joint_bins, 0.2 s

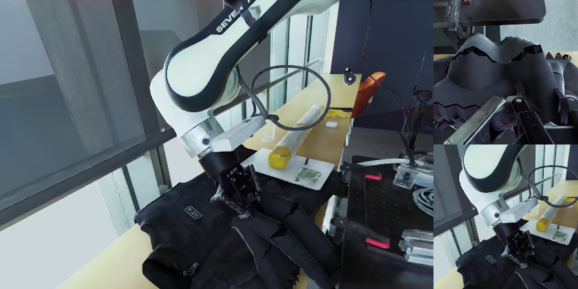R joints 16 47 9 -84 7 97 20, 487 269 124, -61 0 -80, -1 100 1, 33. Camera 341 578 444, 54 -73 -41, -82 -56 -9

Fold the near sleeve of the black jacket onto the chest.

128 128 128 128 128 128 128 0
